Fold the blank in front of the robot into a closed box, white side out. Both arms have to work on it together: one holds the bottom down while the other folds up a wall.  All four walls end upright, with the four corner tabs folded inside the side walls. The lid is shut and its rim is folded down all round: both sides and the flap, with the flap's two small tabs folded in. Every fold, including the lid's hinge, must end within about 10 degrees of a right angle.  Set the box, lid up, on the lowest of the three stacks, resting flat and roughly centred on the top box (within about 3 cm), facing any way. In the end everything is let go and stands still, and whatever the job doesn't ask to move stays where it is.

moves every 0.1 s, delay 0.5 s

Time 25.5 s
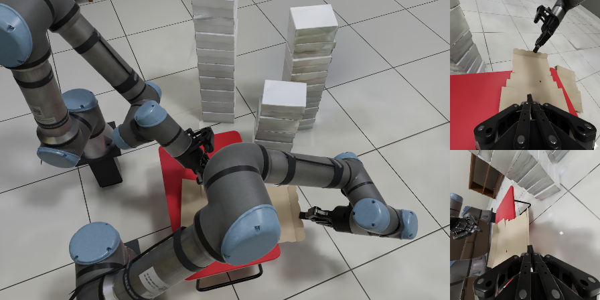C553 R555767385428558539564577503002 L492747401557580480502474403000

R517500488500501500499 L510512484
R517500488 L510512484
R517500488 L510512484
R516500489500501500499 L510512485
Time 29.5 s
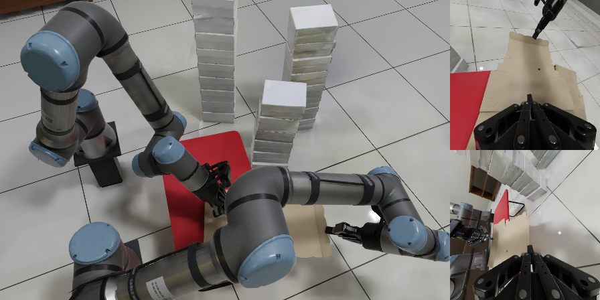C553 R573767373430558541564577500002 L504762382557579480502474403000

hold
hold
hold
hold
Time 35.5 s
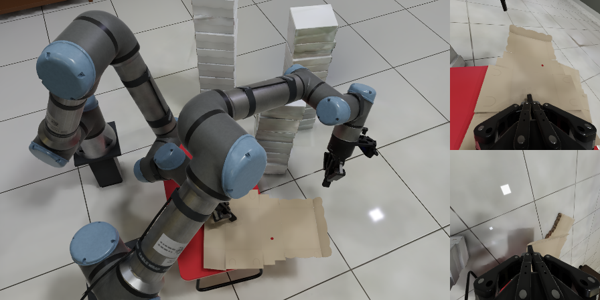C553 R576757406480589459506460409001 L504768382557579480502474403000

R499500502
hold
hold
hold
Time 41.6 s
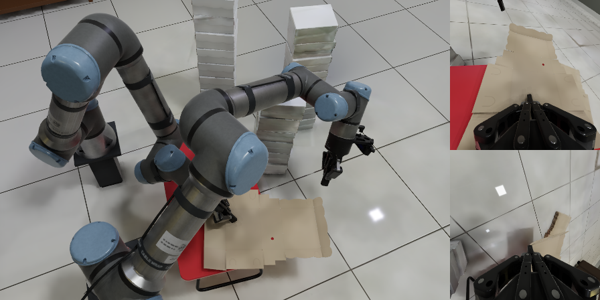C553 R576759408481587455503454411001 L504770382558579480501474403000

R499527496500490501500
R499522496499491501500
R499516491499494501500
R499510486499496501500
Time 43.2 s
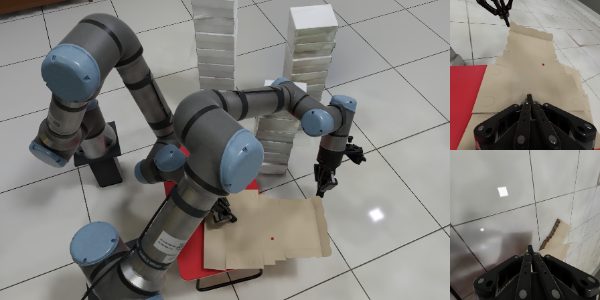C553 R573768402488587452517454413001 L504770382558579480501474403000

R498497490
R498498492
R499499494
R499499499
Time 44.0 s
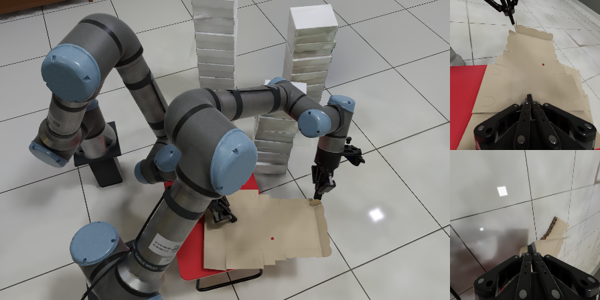C553 R570764397488587452517454413001 L504770382558579480501474403000

R483502516500504500500
R484502513500504500500
R483504513500504500500
R483505513500504500500 L499502500
R482507513500504500500 L499502500
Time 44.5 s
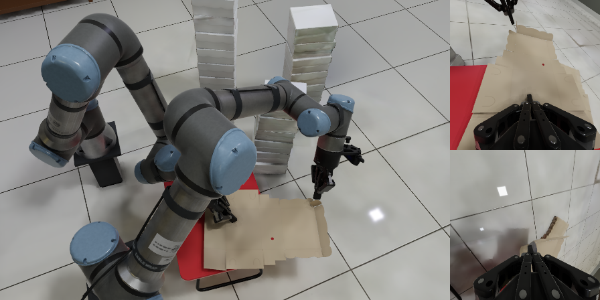C553 R569764398487587452517454413001 L504770382558579480501474403000

R481508513500505500500 L499502500
R483507511500504500500 L499502500
R484510509500504500500 L499502500
R485513508500504500500 L499502500
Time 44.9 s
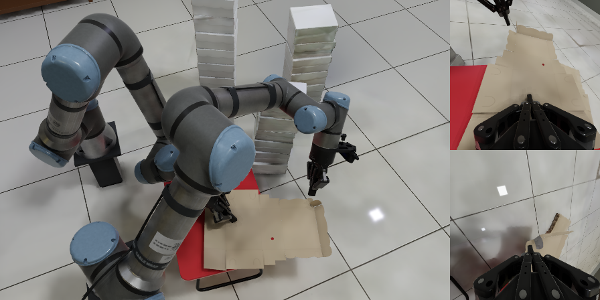C553 R565764402486587453514455412001 L504770382558579480501474403000

R485516507500504500500 L499502500
R485519506500505500500 L499502500
R487517504500504500500 L499502500
R490519501499505500500 L499502500
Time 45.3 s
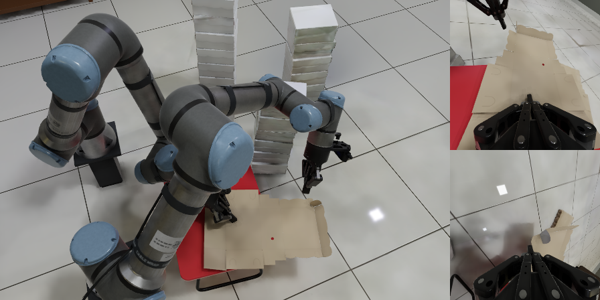C553 R561766405484587453510455412001 L504770382558579480501474403000

R492521498499507500500 L499502500
R495518492499506501500 L499502500
R496515486500504501500 L498502500
R498511483 L498502500
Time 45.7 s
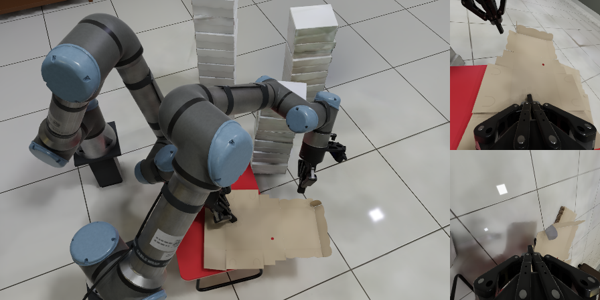C553 R558768406483587454507455411001 L504770382558579480501474403000

R498502484 L498502500
R499493487 L499502500
R499485490 L499502500
R499484493 L499502500
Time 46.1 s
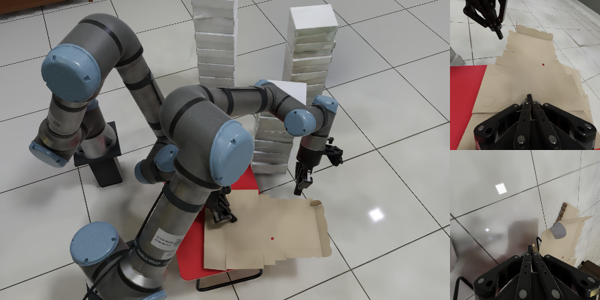C553 R556772406481587455503455411001 L504770382558579480501474403000

R498483491 L499502500
R496483489 L498502500
R496485490 L498502500
R494488490 L498502500
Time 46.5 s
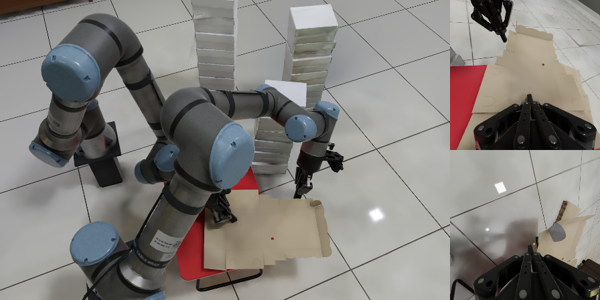C553 R555773403480587455502455411001 L504770382558579480501474403000

R493491491 L499502500
R492494492 L499502500
R492495493 L499502500
R493496493 L499502500
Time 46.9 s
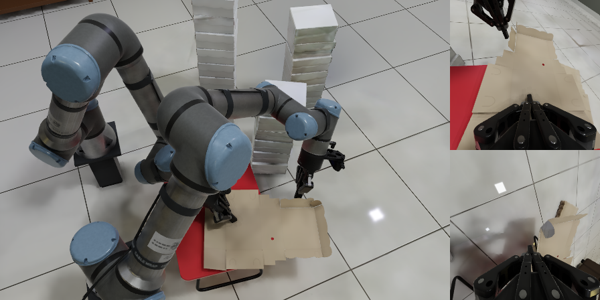C553 R555769401480587455502455411001 L504770382558579480501474403000

R493497494 L498502500
R494498495 L498502500
R494498495 L498502500
R495498496 L498502500
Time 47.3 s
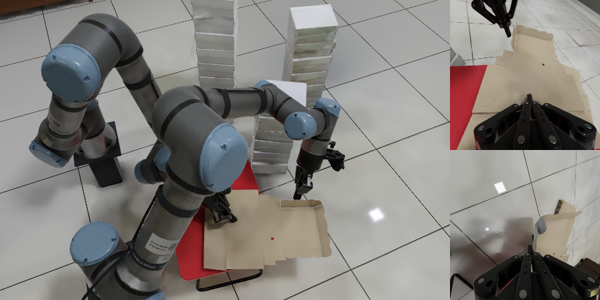C553 R554766399480587455502455411001 L504770382558579480501474403000

R495498496 L499502500
R496499497 L499502500
R496499497 L499502500
R497500497 L498502500
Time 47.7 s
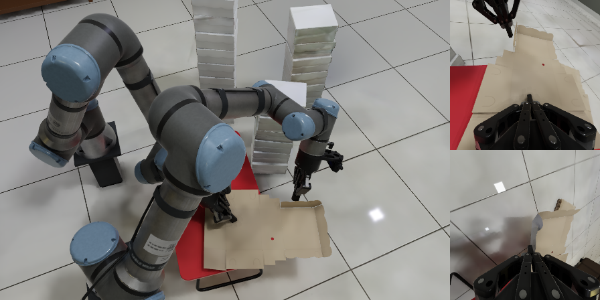C553 R552766398480587455502455411001 L504770382558579480501474403000

R497500497 L498502500
R498498500 L498502500
R498496504 L499502500
R499496504 L499502500
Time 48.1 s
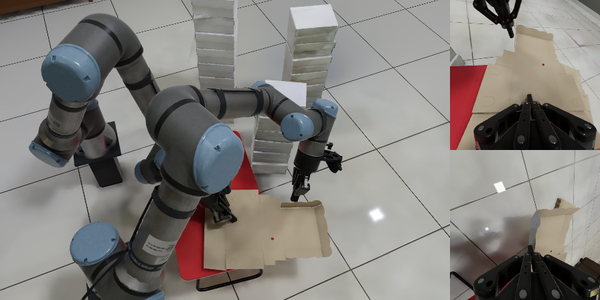C553 R551765397480587455502455411001 L504770382558579480501474403000

R499497504 L499502500
R500498503 L499502500
R500499502 L498502500
L498502500
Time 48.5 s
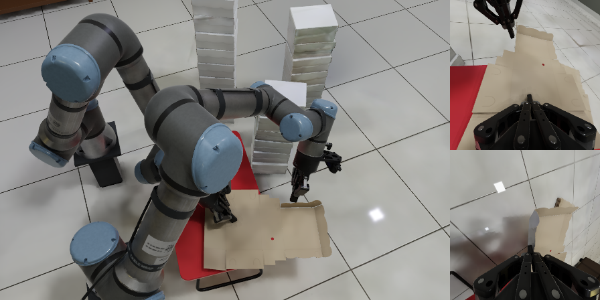C553 R550765396480587455502455411001 L504770382558579480501474403000

L498502500
L498502500
L499502500
L499502500
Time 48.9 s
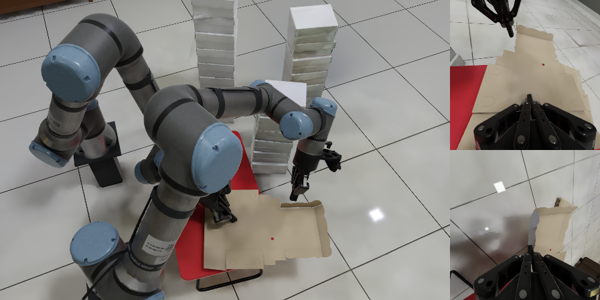C553 R550764397480587455502455411001 L504770382558579480501474403000

L499502500
L499502500
L498502500
L498502500
L498502500
L498502500
R501496497 L499502500
R503490495 L499502500
R506485493 L499502500
R508480492 L499502500
R509478493 L498502500
R509480490501501499500 L498502500
R509484486503501499500 L498502500
R509486483504501499500 L498502500
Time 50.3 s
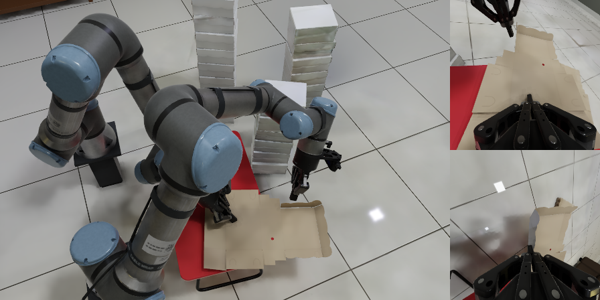C553 R550763397479587455502455411001 L504770382558579480501474403000

R509488480506501499500 L499502500
R508490480506501499500 L499502500
R508492479508501499500 L499502500
R508494479510502499500 L498502500
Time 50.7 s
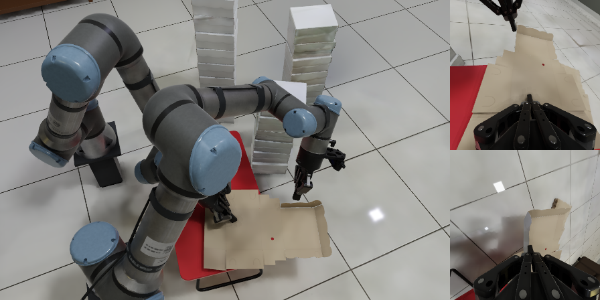C553 R552759395479587455502455411001 L504770382558579480501474403000

R508496478511502499500 L498502500
R508496478512502499500 L498502500
R508497478512502498500 L499502500
R508498478513502498500 L499502500
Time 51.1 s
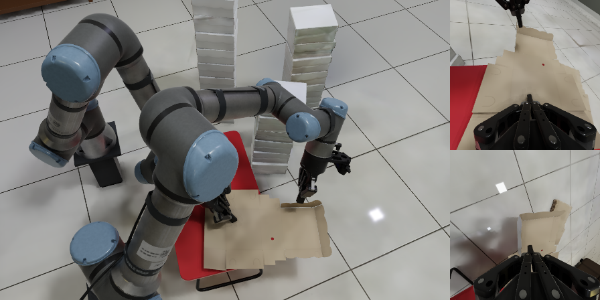C553 R554757390479589459501458409001 L504770382558579480501474403000

R508498478513502498500 L499502500
R508499477513502498500 L498502500
R508499477513502499500 L498502500
R507499477513502499500 L498502500
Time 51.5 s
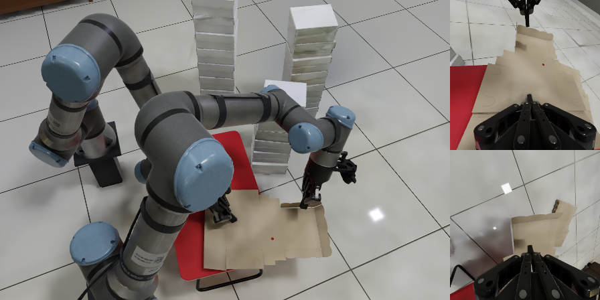C553 R556756385479592467499466406001 L504770382558579480501474403000

R508499478513502499500 L499502500
R508500478513502499500 L499502500
R508500478513502498500 L499502500
R508500478513502498500 L498502500
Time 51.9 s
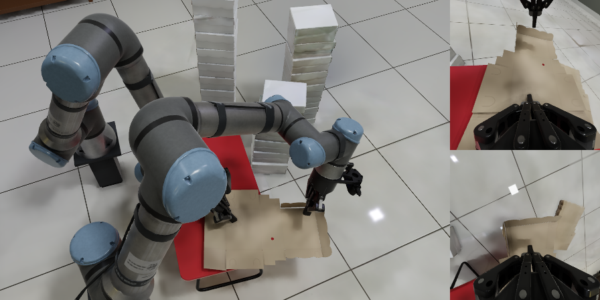C553 R558757380480595477497476403001 L504770382558579480501474403000

R508500478513502498500 L498502500
R509501478513502498500 L498502500
R509501478513502499500 L499502500
R509501478513502499500 L498502500
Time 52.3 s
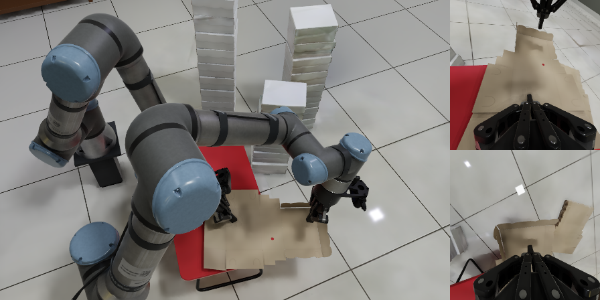C553 R559757375480597488496487401001 L504770382558579480501474403000

R509501478513502499500 L499502500
R509502478512502499500 L498502500
R509504479512502499500 L499502500
R509505479512502499500 L499502500
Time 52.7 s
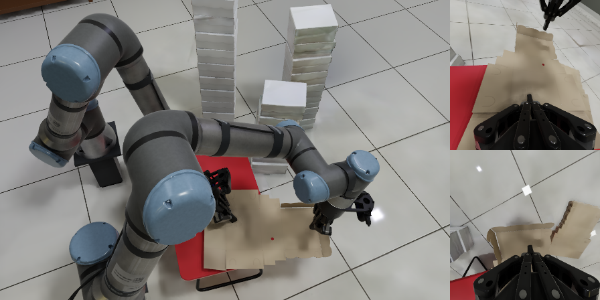C553 R561758369481598499494497400001 L504770382558579480501474403000

R510505479513502499500 L499502500
R510506479513502499500 L498502500
R510505479513502499500 L498502500
R511506480513502498500 L498502500
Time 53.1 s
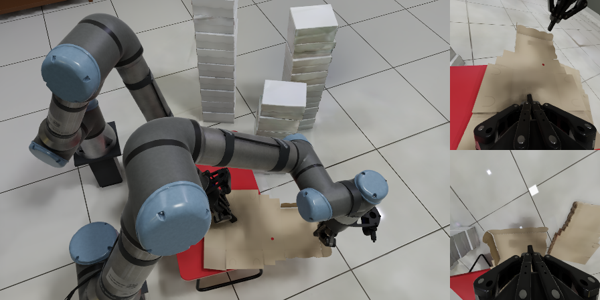C553 R563758364482598509492508401001 L504770382558579480501474403000

R512507480513503498500 L499502500
R512508481513503498500 L499502500
R513508481513503499500 L499502500
R513508482513502499500 L498502500
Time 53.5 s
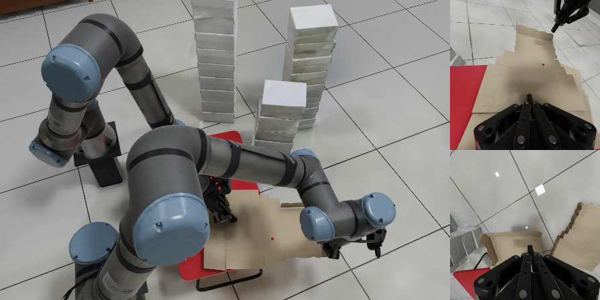C553 R566760359482596520491518402001 L504770382558579480501474403000

R513510484513502499500 L498502500
R513512486513502499500 L498502500
R514514488513502498500 L498502500
R514515489513502498500 L499502500
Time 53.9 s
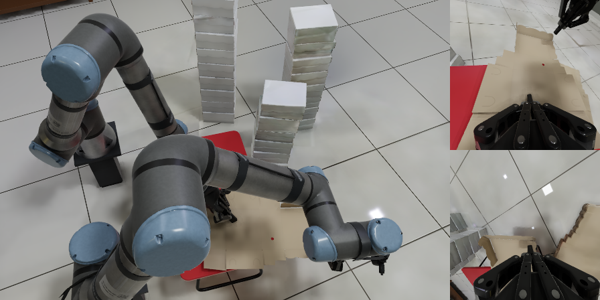C553 R568762354484594530489529405001 L504770382558579480501474403000

R513515490512502498500 L499502500
R513516493509502499500 L499502500
R512518496506501499500 L498502500
R510514504503501500500 L498502500
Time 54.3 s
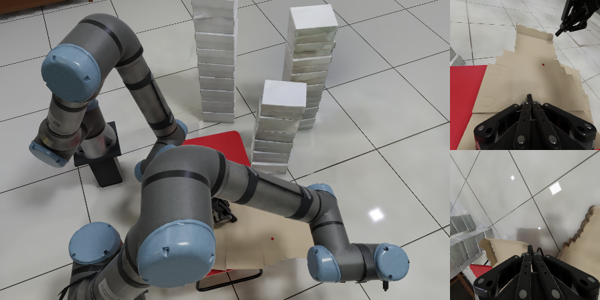C553 R571764350485590541487539409001 L504770382558579480501474403000

R507509511 L498502500
R504505514 L498502500
R499497514 L499502500
R494490511 L499502500
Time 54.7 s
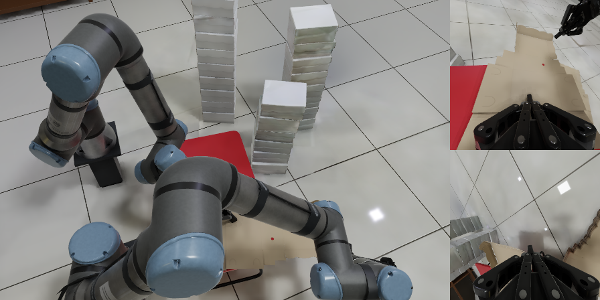C553 R574768348487586549486548413001 L504770382558579480501474403000

R490485507 L499502500
R491484505 L498502500
R491483506 L498502500
R490483507 L498502500
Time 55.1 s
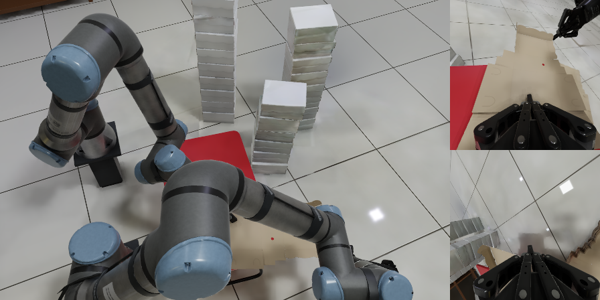C553 R576771350487585551486549414001 L504770382558579480501474403000

R491484509 L498502500
R493486509 L499502500
R494489509 L499502500
R496491509 L499502500
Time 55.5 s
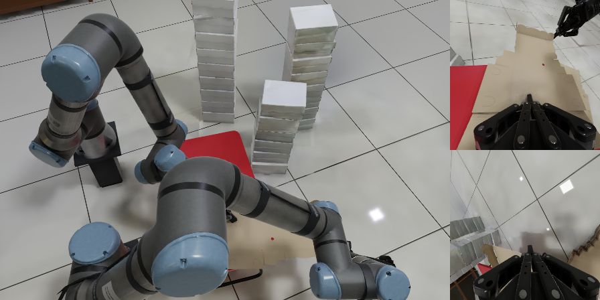C553 R574769352487585551485549414001 L504770382558579480501474403000

R497492508 L498502500
R498493507 L498502500
R498494506 L498502500
R499495506 L499502500
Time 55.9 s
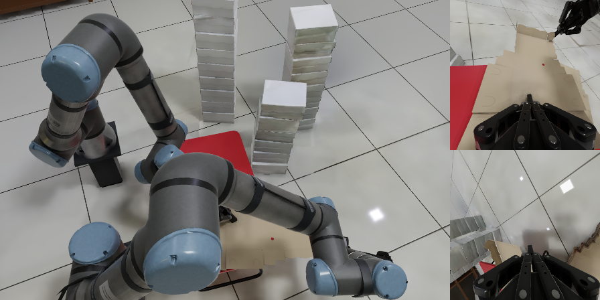C553 R571766353487585551485549414001 L504770382558579480501474403000

R499495506 L499502500
R500496505 L499502500
R500496505 L498502500
R500496505 L498502500
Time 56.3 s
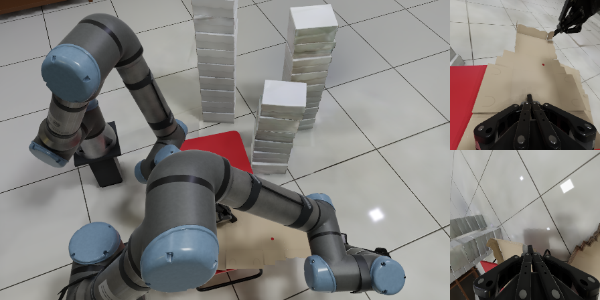C553 R570765355487585551485549414001 L504770382558579480501474403000

R500497505 L498502500
R500497505 L498502500
R500497505 L499502500
R500496503 L499502500
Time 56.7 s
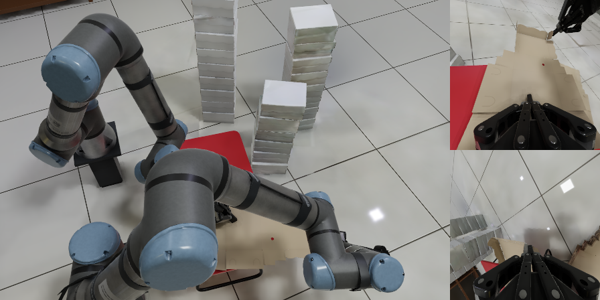C553 R570764356487585551485549414001 L504770382558579480501474403000

R500496501 L499502500
R500496499 L498502500
R500496498 L498502500
R501496497 L498502500
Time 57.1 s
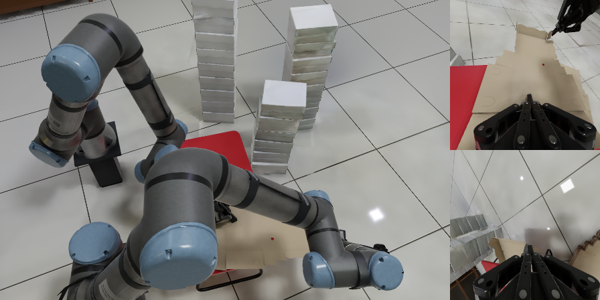C553 R570764357487585551485549414001 L504770382558579480501474403000

R501496496 L498502500
R501496496 L499502500
R501496497 L499502500
R501496498 L499502500
R501497499 L498502500
R501497500 L498502500
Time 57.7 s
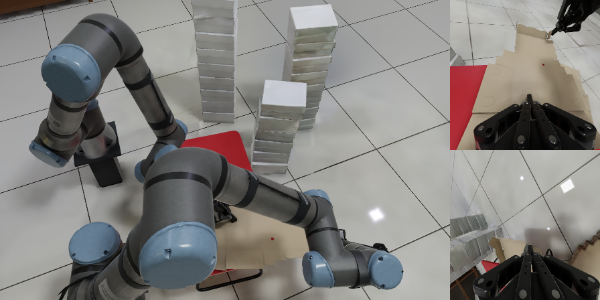C553 R570764357487585551485549414001 L504770382558579480501474403000

R501497500 L498502500
R501497500 L498502500
R501497500 L499502500
R501498500 L499502500
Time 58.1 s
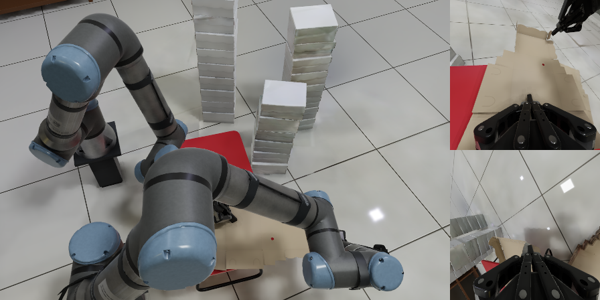C553 R570763356487585551485549414001 L504770382558579480501474403000

L499502500
L498502500
L498502500
L498502500
L498502500
R506500498 L498502500
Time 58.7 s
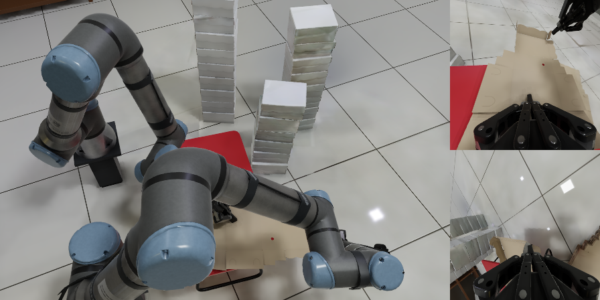C553 R570763356487585551486549414001 L504770382558579480501474403000

R511499497 L499502500
R514498497 L499502500
R516500499496497503500 L499502500
R518500501492495506500 L498502500
R517500502491494508500 L498502500
R516501507488493510500 L498502500
R516501510486492512500 L498502500
R513502511486493511500 L499502500
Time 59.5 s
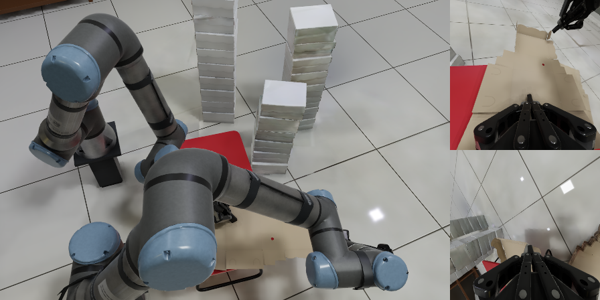C553 R572762356487585551486549414001 L504770382558579480501474403000

R512503514485492512500 L499502500
R511504516484492512500 L499502500
R509505515486492511500 L498502500
R508506517485492512500 L498502500
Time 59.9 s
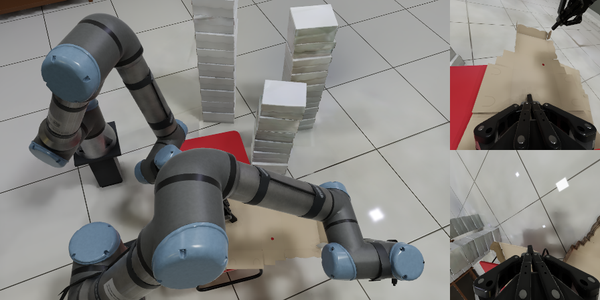C553 R576761356480588544487542410001 L504770382558579480501474403000

R506507518485491512500 L498502500
R505507517486492511500 L498502500
R503509518485492512500 L499502500
R501511518484492512500 L499502500
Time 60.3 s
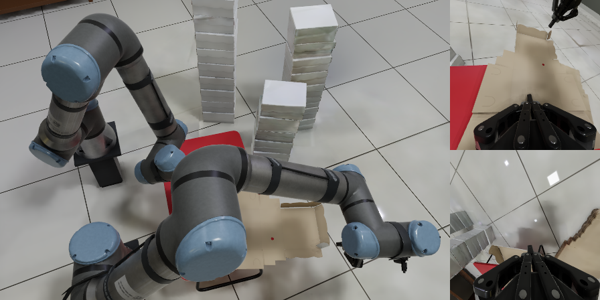C553 R580762359469590532489530405001 L504770382558579480501474403000

R500511517485492512500 L499502500
R497513517487493510500 L498502500
R495514516490494508500 L498502500
R490515512493496506500 L498502500
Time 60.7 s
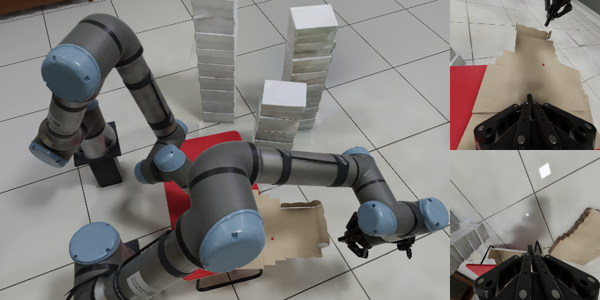C553 R581763363459589518494517402001 L504770382558579480501474403000

R486516509496498504500 L498502500
R485514505498499502500 L499502500
R484507503 L499502500
R484498502 L499502500
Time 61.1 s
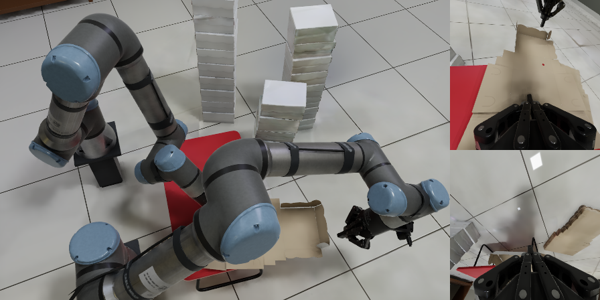C553 R582765367450587505499505400001 L504770382558579480501474403000

R485489501 L498502500
R483487501 L498502500
R482486501 L498502500
R484489501 L498502500
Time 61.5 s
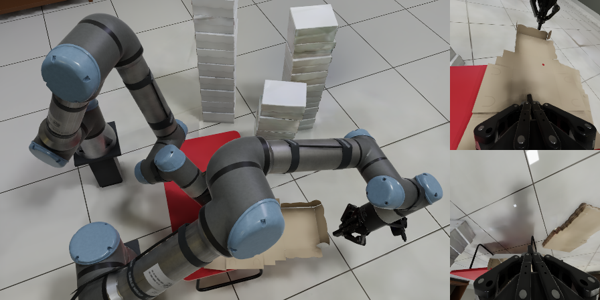C553 R579768369447585500501500400001 L504770382558579480501474403000

R486492501 L499502500
R488495501 L499502500
R490497502 L499502500
R491498502 L498502500
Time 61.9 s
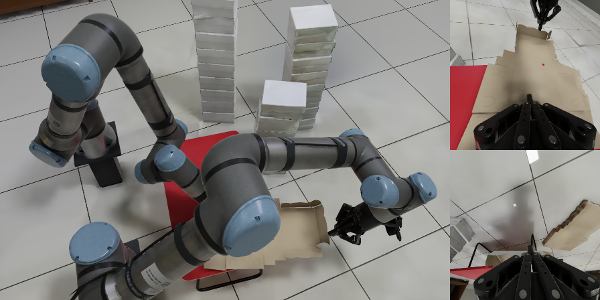C553 R575767369447585499501500400001 L504770382558579480501474403000

R492498502 L498502500
R494499501 L498502500
R495499501 L498502500
R495500501 L498502500
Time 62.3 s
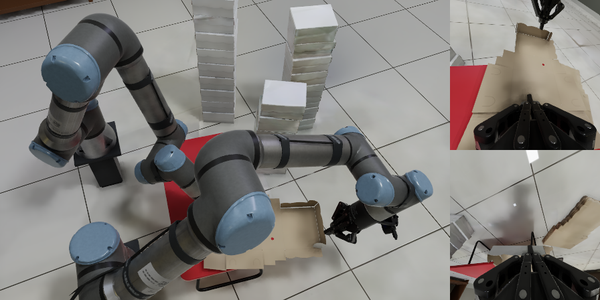C553 R572764369447585499501500400001 L504770382558579480501474403000

R495500501 L499502500
R497500501 L499502500
R499499501 L499502500
R501499501 L498502500
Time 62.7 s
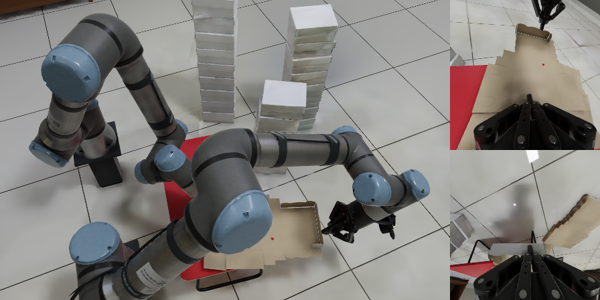C553 R570764369447585499501500400001 L504770382558579480501474403000

R502499502 L498502500
R503498502 L498502500
R504499501 L499502500
R503499501 L499502500
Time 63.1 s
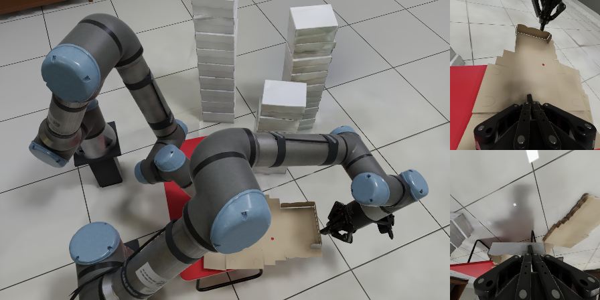C553 R569764369447585499501500400001 L504770382558579480501474403000

R503500501 L499502500
R503500501 L498502500
R502501500 L498502500
L498502500
L498502500
